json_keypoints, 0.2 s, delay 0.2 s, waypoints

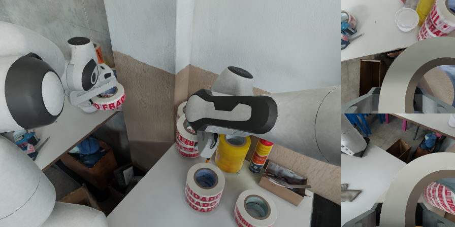R 378 36 317, -5 30 -95, 97 23 2, 33. L 504 489 306, 15 12 -98, 83 -55 7, 37. Camera -126 -6 873, 73 19 -66, 26 -97 0
{"right": {"points": [384.9, -0.9, 430.8, 352.3, 29.6, 316.3, 404.3, 41.7, 317.2]}, "left": {"points": [485.8, 474.9, 423.9, 527.8, 473.1, 307.9, 480.6, 504.3, 304.2]}}

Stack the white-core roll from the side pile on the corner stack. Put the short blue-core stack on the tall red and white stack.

{"right": {"points": [474.6, 86.9, 441.3, 463.7, 121.6, 326.5, 483.7, 121.9, 326.4]}, "left": {"points": [562.8, 597.9, 442.8, 583.3, 608.2, 324.6, 566.9, 619.7, 324.4]}}
